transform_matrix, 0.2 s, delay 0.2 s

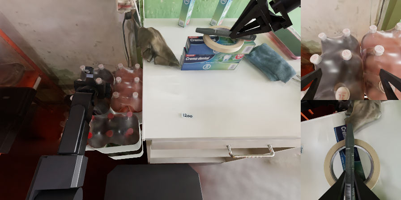R 544 -200 132, 10 57 -81, 97 -24 -5, 14. L 609 272 -172, 84 9 -53, 1 -99 -15, 99. Base. Camera 218 25 341, 51 -1 -86, -1 -100 1
right matrix: 0.219 0.970 0.103 0.544 0.783 -0.238 0.574 -0.200 0.582 -0.045 -0.812 0.132; gripper: 0.014
left matrix: 0.541 0.010 0.841 0.609 -0.118 -0.989 0.087 0.272 0.833 -0.146 -0.534 -0.172; gripper: 0.099
base: 0.000 0.000 0.000

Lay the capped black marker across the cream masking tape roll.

right matrix: 0.219 0.970 0.102 0.544 0.783 -0.237 0.574 -0.200 0.582 -0.046 -0.812 0.132; gripper: 0.040
left matrix: 0.543 0.010 0.840 0.609 -0.118 -0.989 0.087 0.272 0.831 -0.146 -0.536 -0.172
